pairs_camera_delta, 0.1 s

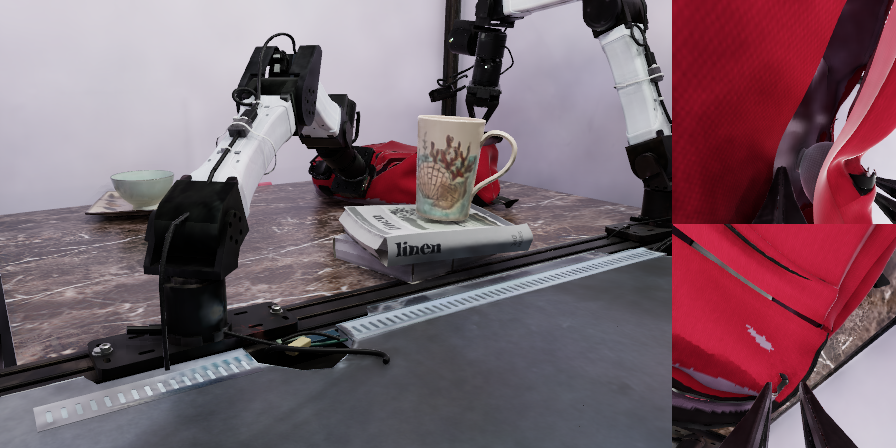R 306 -211 1292, -8 93 36, 24 -33 91, 29. L 68 -76 1248, 41 36 84, 31 -92 24, 0. Camera 269, -1 -97 -25

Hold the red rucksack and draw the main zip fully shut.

R: position x=+3 y=+16 z=+4 rotation rx=-0.3 ry=-0.5 rz=-1.1 grip=+1 | L: position x=-14 y=+13 z=+0 rotation rx=-2.5 ry=-1.7 rz=+0.6
